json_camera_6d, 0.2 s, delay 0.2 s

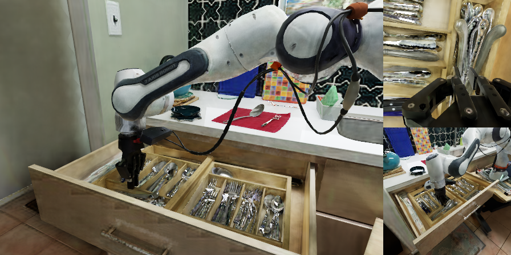R -184 176 733, -1 98 17, -31 16 -94, 22. Camera 298, 0 -94 -34
{"arm": {"position": [-0.184, 0.176, 0.733], "rotation": [0.950, 0.059, -0.305, -0.311, 0.165, -0.936], "gripper": 0.022}}

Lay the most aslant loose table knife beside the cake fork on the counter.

{"arm": {"position": [-0.152, 0.168, 0.718], "rotation": [1.000, -0.019, 0.009, 0.013, 0.246, -0.969], "gripper": 0.030}}
